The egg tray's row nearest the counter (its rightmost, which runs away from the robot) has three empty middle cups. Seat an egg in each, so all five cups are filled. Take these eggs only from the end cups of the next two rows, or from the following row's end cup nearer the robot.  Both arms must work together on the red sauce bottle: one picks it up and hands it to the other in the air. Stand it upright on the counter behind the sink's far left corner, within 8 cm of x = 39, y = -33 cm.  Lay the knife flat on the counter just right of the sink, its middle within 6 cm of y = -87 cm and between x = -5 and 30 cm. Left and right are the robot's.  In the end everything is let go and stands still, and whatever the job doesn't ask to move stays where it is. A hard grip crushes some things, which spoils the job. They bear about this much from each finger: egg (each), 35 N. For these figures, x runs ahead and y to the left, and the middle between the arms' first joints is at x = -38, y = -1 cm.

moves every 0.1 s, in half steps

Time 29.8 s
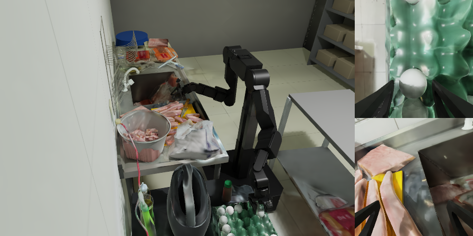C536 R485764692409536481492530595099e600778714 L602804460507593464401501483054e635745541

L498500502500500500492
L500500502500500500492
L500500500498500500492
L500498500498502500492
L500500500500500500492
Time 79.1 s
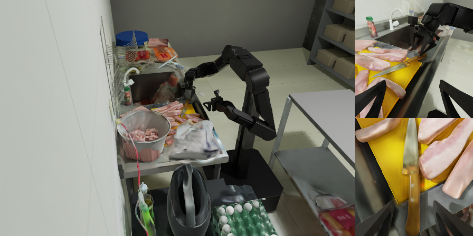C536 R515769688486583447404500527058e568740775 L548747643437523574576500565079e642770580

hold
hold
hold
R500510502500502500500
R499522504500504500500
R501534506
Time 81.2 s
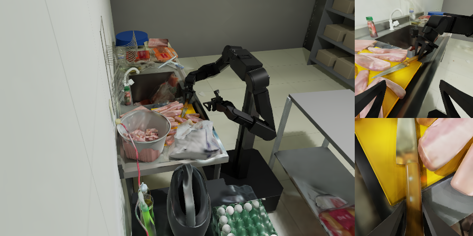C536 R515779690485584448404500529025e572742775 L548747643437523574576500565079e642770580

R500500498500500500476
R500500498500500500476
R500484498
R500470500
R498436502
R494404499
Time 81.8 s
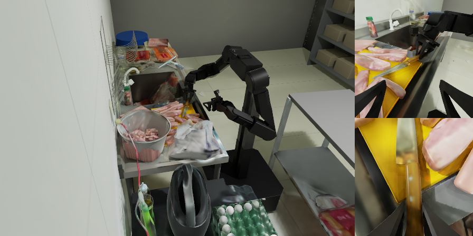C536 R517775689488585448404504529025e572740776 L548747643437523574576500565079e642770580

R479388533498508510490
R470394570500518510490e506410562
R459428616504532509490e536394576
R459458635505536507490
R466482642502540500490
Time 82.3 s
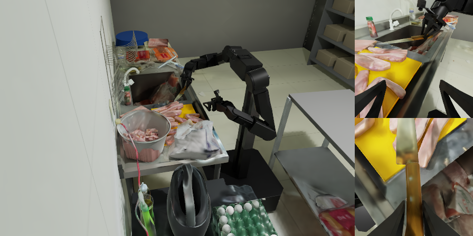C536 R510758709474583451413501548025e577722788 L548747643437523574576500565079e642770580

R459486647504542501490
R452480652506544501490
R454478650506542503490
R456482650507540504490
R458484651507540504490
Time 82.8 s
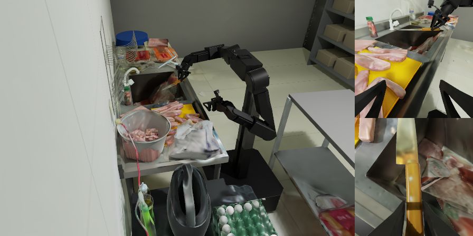C536 R502758743460585466434499575025e589707795 L548747643437523574576500565079e642770580

R455484648509540506490e532498502
R455484648509540506490e524506501
R459488647509538508490
R464496650511538506490
R469500649513536505490
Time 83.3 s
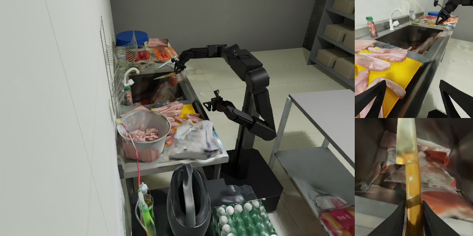C536 R493758777450586487460490591025e593706796 L548747643437523574576500565079e642770580

R469498649515536507490
R466494650515536507490
R462488652517534507490
R462486652521532506490
R468494651519534506490e454492497
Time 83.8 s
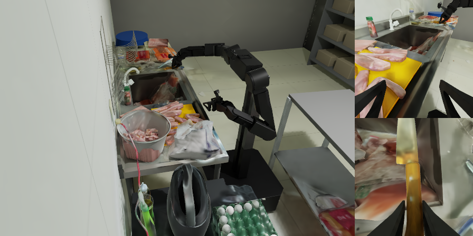C536 R487761812446583514487475596025e588704796 L548747643437523574576500565079e642770580

R471498647517532505490e449504492
R470498643513532507490
R483518619509524504490
R490536592501518504490
R499544557498512500490
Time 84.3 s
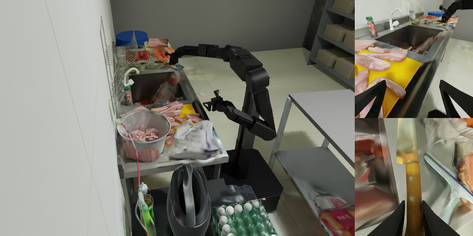C536 R481766839447579532504465594025e575707793 L548747643437523574576500565079e642770580

R498534540496510501490
R497508524
R499492516
R498488508
R497488504
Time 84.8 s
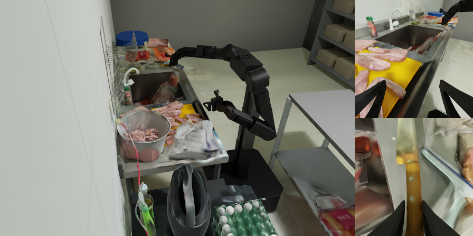C536 R481770842448579532506466594025e571709791 L548747643437523574576500565079e642770580

R497488506
R497488504
R497488504
R496492501
R496494501
R496494499
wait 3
R502512502
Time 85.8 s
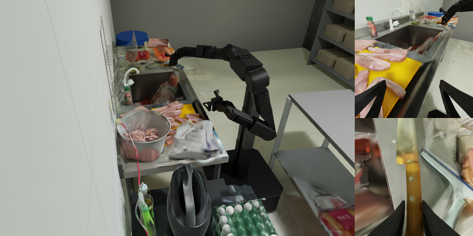C536 R480769842447579532506466594025e570709791 L548747643437523574576500565079e642770580

R502522502
R504536503
R501546496
R500546492
R501538496
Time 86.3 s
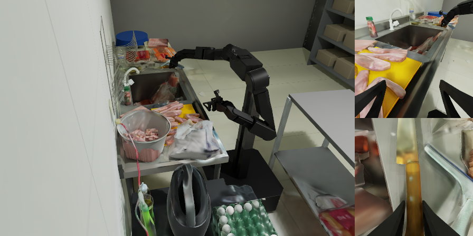C536 R481775842447579532506466594025e568711790 L548747643437523574576500565079e642770580

R502524500
R502516500
R500512498
R499510496
R497506495
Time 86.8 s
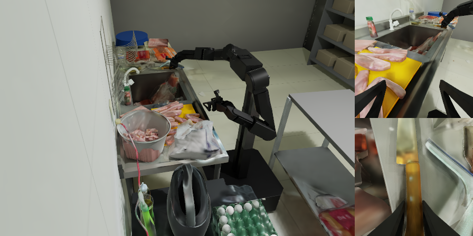C536 R481777843447579532507466594025e567712789 L548747643437523574576500565079e642770580

R499506496
R499506496500498498514
R499506496500498498505
R499504496500500500505
R500506498
R499506496
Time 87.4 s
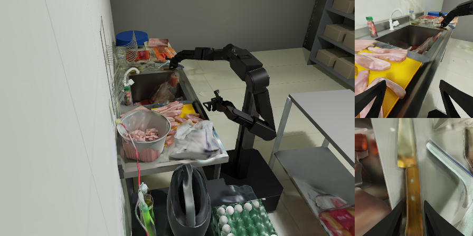C536 R480778843447579532506466594030e567712789 L548747643437523574576500565079e642770580

R499504496
R502498500500500500506
R502490500500500500506
R508472500502500500513
R511456494502498500510
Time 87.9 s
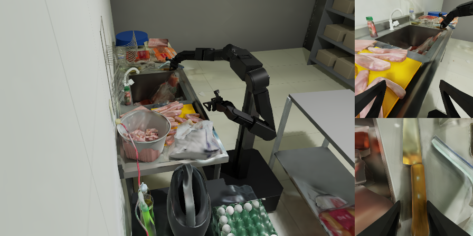C536 R482779841449580531506467594041e569712790 L548747643437523574576500565079e642770580

R513438494504496501508
R511424496503498505500
R515420487503496505505
R520418480504496503500
R514428482506494503500
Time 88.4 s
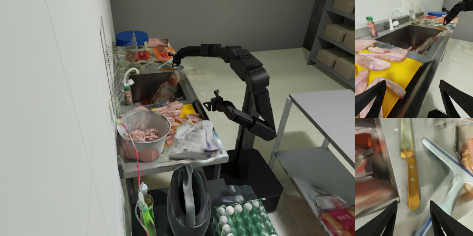C536 R489766839450580532507467594048e581705795 L548747643437523574576500565079e642770580

R501440484506494503500
R494464487
R493478493
R492484498
R494484501
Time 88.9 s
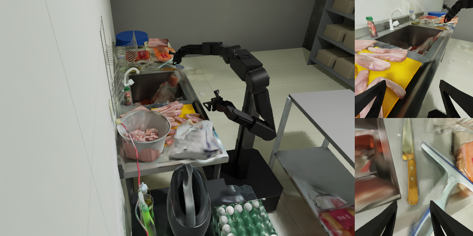C536 R489762837449580532506466594048e584701796 L548747643437523574576500565079e642770580

R494484501
R494484501
R494484499
R496490499
R498494500
hold
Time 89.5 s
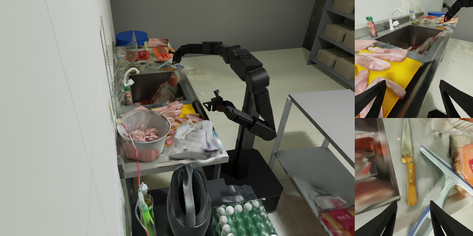C536 R488760837448579532506465594048e584701796 L548747643437523574576500565079e642770580

hold
hold
hold
hold
hold
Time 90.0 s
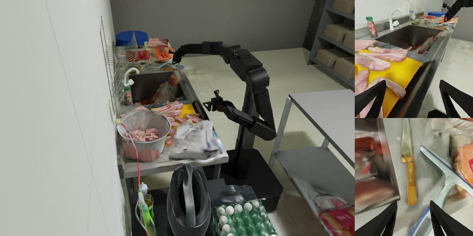C536 R489760837448579532506465594048e584701796 L548747643437523574576500565079e642770580

hold
hold
hold
hold
hold
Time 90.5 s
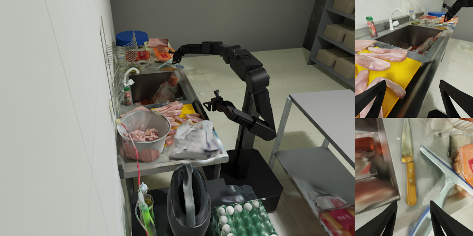C536 R489760837448579532506465594048e584701796 L548747643437523574576500565079e642770580

done
